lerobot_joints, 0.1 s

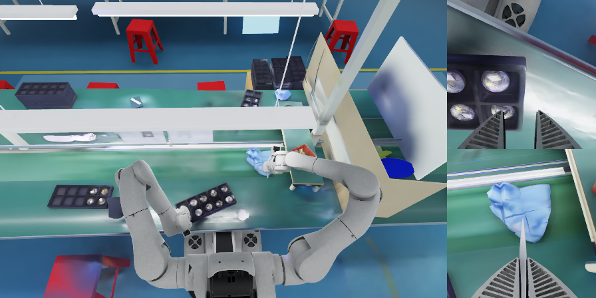R joints 50 -52 -151 -116 155 -15 -44, 556 -249 219, 40 -2 -92, -12 -99 -3, 8. L joints -30 23 166 -153 3 68 -27, 359 254 73, 41 19 -89, -43 90 -1, 41. Camera -106 37 1385, 57 -3 -82, -2 -100 2
{"right_j1.pos": 50.0, "right_j2.pos": -51.6, "right_j3.pos": -151.4, "right_j4.pos": -116.2, "right_j5.pos": 155.3, "right_j6.pos": -14.9, "right_j7.pos": -43.9, "right_grip.pos": 6, "left_j1.pos": -29.6, "left_j2.pos": 22.5, "left_j3.pos": 166.1, "left_j4.pos": -152.7, "left_j5.pos": 3.3, "left_j6.pos": 67.6, "left_j7.pos": -26.7, "left_grip.pos": 34}

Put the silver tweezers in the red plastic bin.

{"right_j1.pos": 47.3, "right_j2.pos": -51.1, "right_j3.pos": -151.3, "right_j4.pos": -104.0, "right_j5.pos": 152.0, "right_j6.pos": -21.8, "right_j7.pos": -37.6, "right_grip.pos": 0, "left_j1.pos": -29.6, "left_j2.pos": 22.5, "left_j3.pos": 166.1, "left_j4.pos": -152.7, "left_j5.pos": 3.3, "left_j6.pos": 67.6, "left_j7.pos": -26.7, "left_grip.pos": 34}
